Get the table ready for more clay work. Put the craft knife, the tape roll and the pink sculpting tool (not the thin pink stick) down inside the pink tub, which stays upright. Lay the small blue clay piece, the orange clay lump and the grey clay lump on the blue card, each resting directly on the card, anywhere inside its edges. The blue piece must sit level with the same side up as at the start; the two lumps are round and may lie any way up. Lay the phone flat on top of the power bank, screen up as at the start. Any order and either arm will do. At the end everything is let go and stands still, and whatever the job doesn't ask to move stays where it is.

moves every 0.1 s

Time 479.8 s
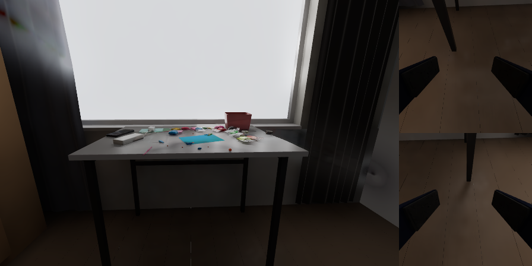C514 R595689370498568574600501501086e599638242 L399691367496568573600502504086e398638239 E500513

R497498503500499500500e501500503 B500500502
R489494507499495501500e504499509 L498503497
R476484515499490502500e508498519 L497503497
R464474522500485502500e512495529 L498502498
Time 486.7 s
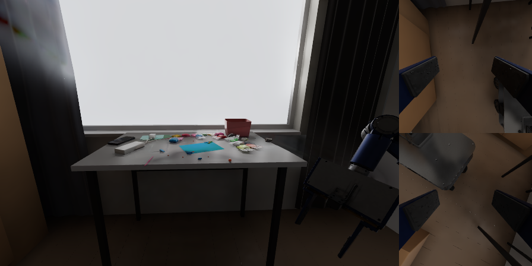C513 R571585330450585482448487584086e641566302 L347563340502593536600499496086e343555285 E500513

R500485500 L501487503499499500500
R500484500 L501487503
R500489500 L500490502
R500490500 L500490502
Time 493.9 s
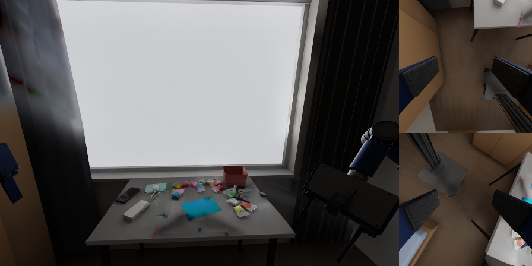C514 R571588331449585483449486585086e642568300 L352578360500598518600500498086e358559306 E500518

E500677
E500633
E500561
E500514
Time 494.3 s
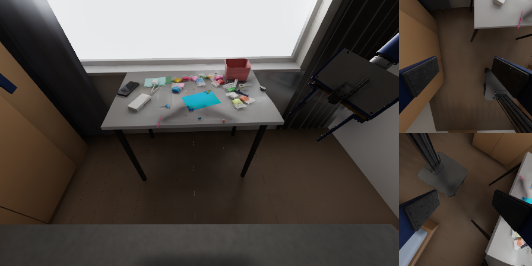C548 R573578328449585483448486585086e644558298 L353568355500598518600500499086e361549301 E500548

hold
hold
R497504499501497498500e498499502
R490516495505492494500e494497504
R483530490509485489500e491496507
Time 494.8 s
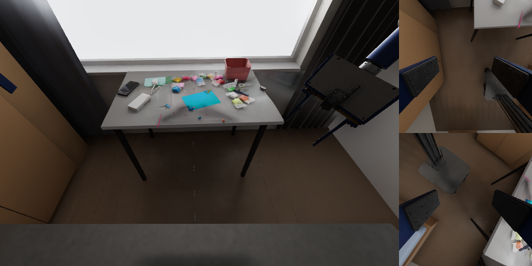C548 R570584326457588482440487579086e642557299 L353568355500598518600500499086e361549301 E500549

R480541484512478485500e487493510
R482547479514473483500e485491511
R486548477515469483500e483490511
R491544476514468484500e483489511
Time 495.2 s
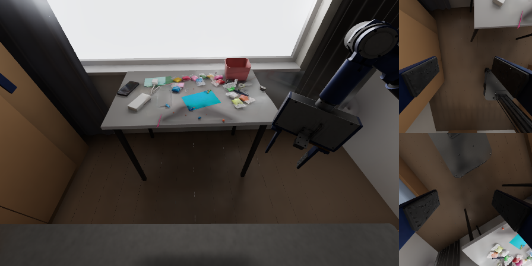C548 R563604317486599490411492545086e637554303 L353568355500598518600500499086e361549301 E500549

R496537477512470486500e485489509
R499527482509476490500e489491506
R501515490505486495500e494494503
R501506496502495498500e498498501
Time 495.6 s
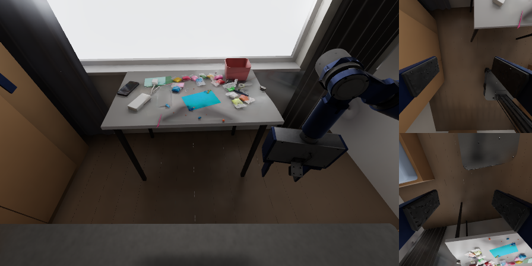C548 R563614310500600499401500516086e632551306 L353568355500598518600500499086e361549301 E500549

hold
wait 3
B505501501
B510502502
B515503502
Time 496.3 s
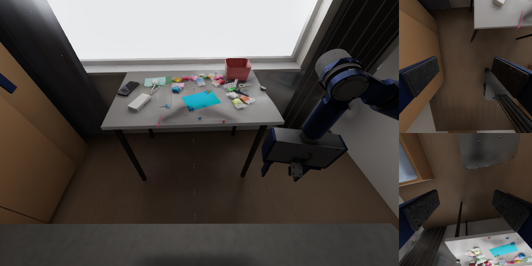C548 R563614311500600499401500516086e632551306 L353568355500598518600500500086e360549301 E500549

B517503502
B518504502
B518504503
B518504503
